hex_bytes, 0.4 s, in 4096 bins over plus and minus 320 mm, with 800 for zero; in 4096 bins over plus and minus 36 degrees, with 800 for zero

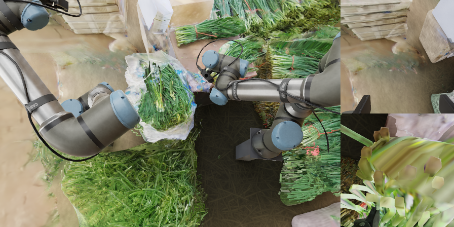R 315 1033 604, 42 85 32, -61 0 79, 69. L -450 669 664, 3 88 47, 100 1 -8, 87. Camera 1099, 1 95 32, 100 -1 0

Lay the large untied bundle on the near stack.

7137CC7347F67827E3A7B80080080080080080000C
